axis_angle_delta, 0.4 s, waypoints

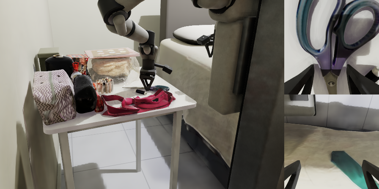R 320 -186 143, 5 -1 -100, 100 0 5, 89. L 404 126 14, 0 1 -100, -86 51 0, 48. Camera -586 576 421, 85 -36 -38, -39 -92 0

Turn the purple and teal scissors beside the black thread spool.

left position: -0.4 -0.9 5.0; rotation: -0.47 0.66 -0.58 0.2; gripper: 5.2
